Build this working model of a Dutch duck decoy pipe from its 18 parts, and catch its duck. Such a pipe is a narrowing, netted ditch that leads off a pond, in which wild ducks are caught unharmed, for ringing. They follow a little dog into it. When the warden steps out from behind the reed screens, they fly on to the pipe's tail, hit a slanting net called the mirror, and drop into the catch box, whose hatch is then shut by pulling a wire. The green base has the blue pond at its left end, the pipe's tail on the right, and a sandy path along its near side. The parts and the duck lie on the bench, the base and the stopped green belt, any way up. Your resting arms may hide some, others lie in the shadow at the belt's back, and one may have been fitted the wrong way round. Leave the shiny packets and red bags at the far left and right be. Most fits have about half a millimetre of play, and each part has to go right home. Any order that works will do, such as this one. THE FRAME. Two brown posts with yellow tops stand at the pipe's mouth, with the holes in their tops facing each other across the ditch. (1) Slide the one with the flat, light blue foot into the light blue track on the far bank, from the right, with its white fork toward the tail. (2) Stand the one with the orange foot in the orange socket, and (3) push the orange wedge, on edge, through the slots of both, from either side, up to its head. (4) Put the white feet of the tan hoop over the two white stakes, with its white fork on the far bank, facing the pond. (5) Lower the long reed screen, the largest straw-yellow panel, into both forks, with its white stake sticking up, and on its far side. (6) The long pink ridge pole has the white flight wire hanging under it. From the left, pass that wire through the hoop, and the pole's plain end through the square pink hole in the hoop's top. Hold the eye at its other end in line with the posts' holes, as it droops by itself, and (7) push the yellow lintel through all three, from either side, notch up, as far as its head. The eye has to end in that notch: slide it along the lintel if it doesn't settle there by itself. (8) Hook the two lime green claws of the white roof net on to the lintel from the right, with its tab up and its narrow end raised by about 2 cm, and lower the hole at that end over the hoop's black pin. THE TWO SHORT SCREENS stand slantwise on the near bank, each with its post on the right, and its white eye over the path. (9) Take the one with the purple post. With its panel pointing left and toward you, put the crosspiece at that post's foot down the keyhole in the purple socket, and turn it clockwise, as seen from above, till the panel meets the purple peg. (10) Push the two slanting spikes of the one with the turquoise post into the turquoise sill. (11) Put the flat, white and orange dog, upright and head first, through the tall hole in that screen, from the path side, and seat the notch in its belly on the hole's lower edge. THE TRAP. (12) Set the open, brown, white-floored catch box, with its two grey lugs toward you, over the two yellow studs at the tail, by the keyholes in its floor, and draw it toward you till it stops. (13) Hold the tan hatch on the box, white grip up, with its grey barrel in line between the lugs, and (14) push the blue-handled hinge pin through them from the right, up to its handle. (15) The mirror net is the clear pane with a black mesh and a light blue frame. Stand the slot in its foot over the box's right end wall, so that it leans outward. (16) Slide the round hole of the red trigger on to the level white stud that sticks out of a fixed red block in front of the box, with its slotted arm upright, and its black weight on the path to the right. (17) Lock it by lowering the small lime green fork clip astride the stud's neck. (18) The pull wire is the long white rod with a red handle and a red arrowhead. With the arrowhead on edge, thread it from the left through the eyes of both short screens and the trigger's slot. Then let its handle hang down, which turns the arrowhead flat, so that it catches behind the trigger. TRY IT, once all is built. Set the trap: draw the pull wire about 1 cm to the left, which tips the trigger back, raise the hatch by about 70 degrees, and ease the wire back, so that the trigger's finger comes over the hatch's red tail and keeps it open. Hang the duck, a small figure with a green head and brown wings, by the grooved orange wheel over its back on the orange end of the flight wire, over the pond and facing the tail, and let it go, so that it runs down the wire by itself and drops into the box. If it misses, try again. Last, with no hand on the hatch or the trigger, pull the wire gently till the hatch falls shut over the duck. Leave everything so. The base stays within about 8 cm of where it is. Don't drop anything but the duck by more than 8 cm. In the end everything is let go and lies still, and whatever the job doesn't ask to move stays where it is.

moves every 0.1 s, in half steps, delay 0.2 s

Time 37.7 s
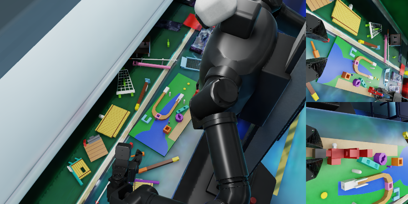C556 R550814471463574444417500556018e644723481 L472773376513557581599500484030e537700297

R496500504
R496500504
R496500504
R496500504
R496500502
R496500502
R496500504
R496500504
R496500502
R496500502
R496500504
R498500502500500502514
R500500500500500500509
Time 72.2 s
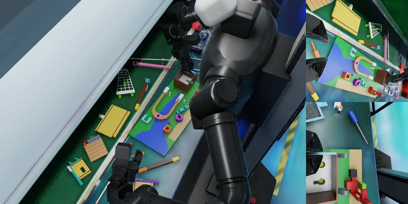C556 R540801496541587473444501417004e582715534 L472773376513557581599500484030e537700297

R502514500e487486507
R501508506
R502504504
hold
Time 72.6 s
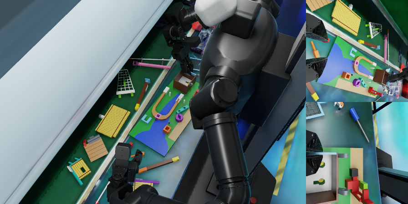C556 R540803495541587472444500417004e581714534 L472773376513557581599500484030e537700297

hold
hold
R500502502
R500502504
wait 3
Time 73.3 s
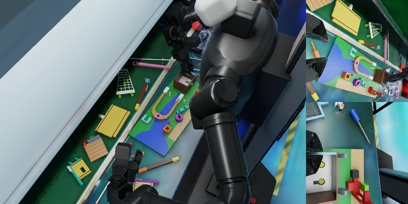C556 R540804496541587473443500417004e581714535 L472773376513557581599500484030e537700297

hold
R500502498498498500497
R500504498
R500508498
R500510500
R500512500
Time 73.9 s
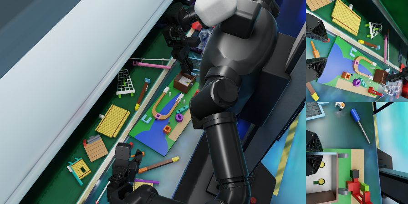C556 R540804496541587472444500417004e580714534 L472773376513557581599500484030e537700297

R502514498e490494503
R506508497e495490506
R510504497
R513504493
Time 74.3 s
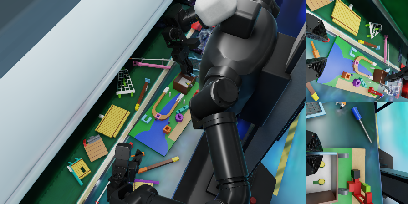C556 R540806496541587472444499417004e579714534 L472773376513557581599500484030e537700297

R517504491
R517504491
R519504492
R521504490
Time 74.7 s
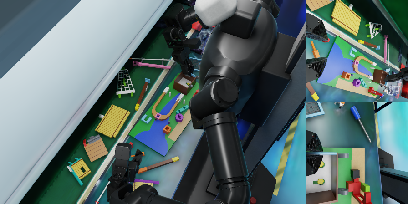C556 R541806495540587472444499417004e580713535 L472773376513557581599500484030e537700297

R521504490
R519504490
R519504490
R519504490
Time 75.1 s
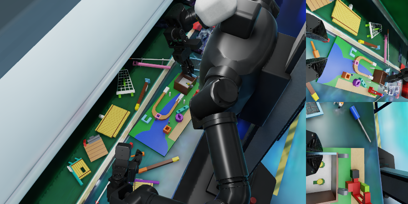C556 R541806495539588473443500418004e581713535 L472773376513557581599500484030e537700297

R517504489
R517504489
R517504489
R517504489
R517504489
R517504489
R517504489
R517504489
R517504489
R517504489
R515504493
R510504497
R506504499
R502504500
R498506504
R495506506
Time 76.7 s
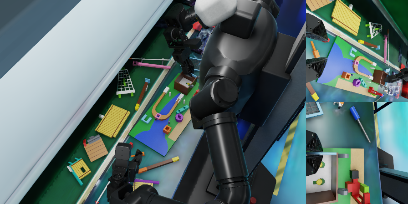C556 R541806495540587472444499417004e580713535 L472773376513557581599500484030e537700297

R496504504
R498504504
R502504500
R508504499
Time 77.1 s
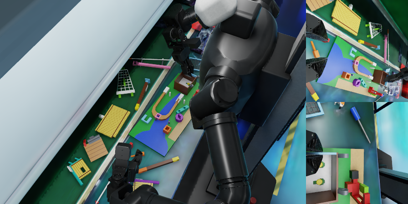C556 R541806495541587472445499417004e579714535 L472773376513557581599500484030e537700297

R510504495
R513504493
R513504493
R517504491
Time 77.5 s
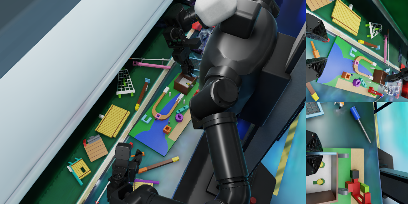C556 R541806495540587472444500417004e580713535 L472773376513557581599500484030e537700297

R519504490
R519504490e502494504
R519504490e500494504
R517504491
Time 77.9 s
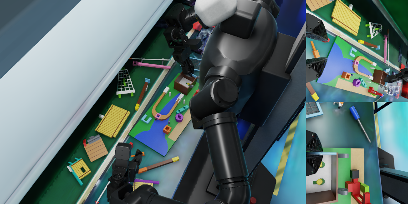C556 R541806495539588473443500418004e581713535 L472773376513557581599500484030e537700297

R517504491
R517504491
R517504491
R517504491
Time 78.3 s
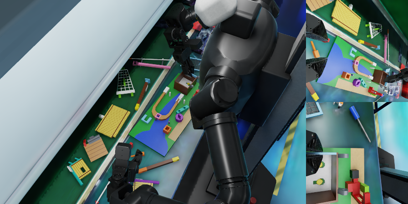C556 R541806495539588473443500418004e580712536 L472773376513557581599500484030e537700297

R517504491
R517504491
R517504491
R517504491
R517504491
R517504491
R517504491
R513506493
R510506497
R506506499
R504508500
R502508504
R497508506
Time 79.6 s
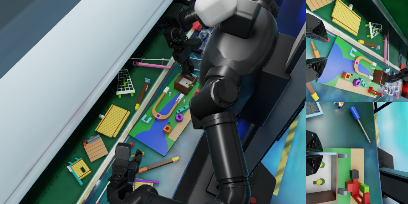C556 R541806495540587472444499417004e579712536 L472773376513557581599500484030e537700297

R498508504
R500508504
R504506500
R508506499
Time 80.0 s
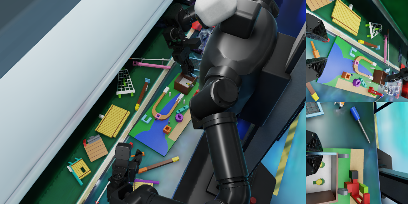C556 R541806495541587471445499417004e578712535 L472773376513557581599500484030e537700297

R510506497
R512506495
R517506491
R519506490
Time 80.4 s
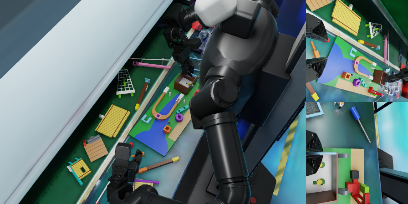C556 R541806495540587472444499417004e579712535 L472773376513557581599500484030e537700297

R519506492
R515506493
R510506495
R510506495
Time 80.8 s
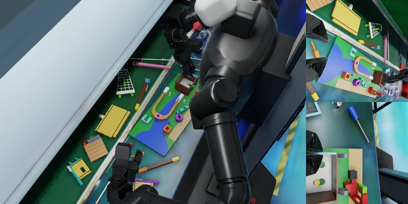C556 R542806494540587472444499417004e580712536 L472773376513557581599500484030e537700297

R510506495
R510506495
R510506497
R510506497
R510506495
R510506495
R510506497
R510506497
R510506495
R510506495
R510506497
R510506497
R510506497
R510506497
R510506497
R510506497
R510506497
R510506497
R510506497
R510506497
R510506497
R510506497
R510506497
R510506497
R510506497
R506506499
R504508500
R500508504
R497508506
R497508506
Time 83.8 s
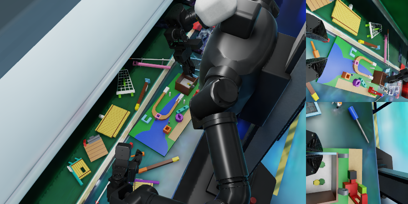C556 R542806494540587472444499417004e580712536 L472773376513557581599500484030e537700297

R497506506
R502506502
R506506501
R508506499
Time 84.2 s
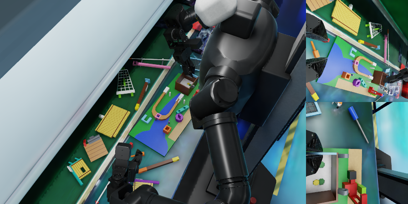C556 R542806494541587471445499417004e579712535 L472773376513557581599500484030e537700297

R510506497
R510506497
R510506497
R510506497
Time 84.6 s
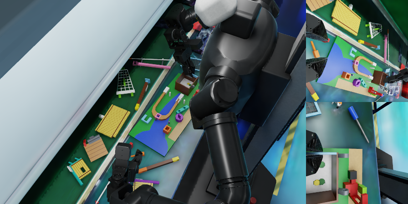C556 R542806494540587472444499417004e580712536 L472773376513557581599500484030e537700297

R510506497
R510506497
R510506497
R510506497
R510506497
R510506497
R510506497
R510506497
R510506497
R510506497
R506506499
R504506502
R500506504
R497508506
R497508506
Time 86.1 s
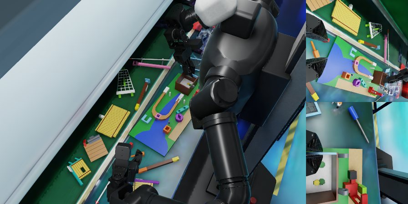C556 R542806494540587472444499417004e580712536 L472773376513557581599500484030e537700297

R497506506
R502506504
R506506501
R508506499
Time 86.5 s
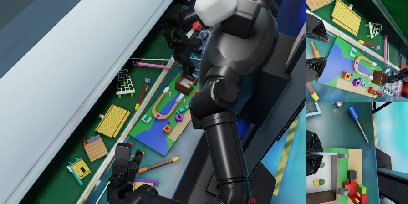C556 R542806494541587471445499417004e579712535 L472773376513557581599500484030e537700297

R510506497
R510506497
R510506497
R510506497
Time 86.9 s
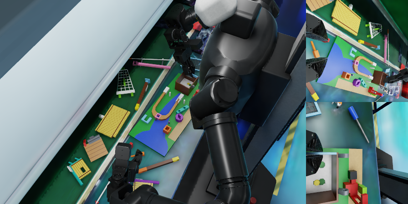C556 R542806494540587472444499417004e580712536 L472773376513557581599500484030e537700297

R510506497
R510506497
R510506497
R510506497
R510506497
R510506497
R510506497
R510506497
R510506497
R510506497
R506506501
R504506502
R500506504500498496497
R497508508
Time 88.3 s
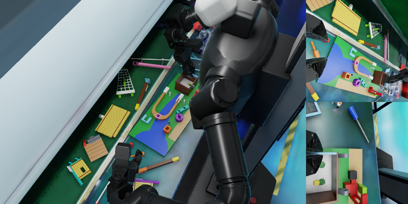C556 R542806494540587472444499417004e580712536 L472773376513557581599500484030e537700297

R497508506
R499506506
R502506504
R506506501
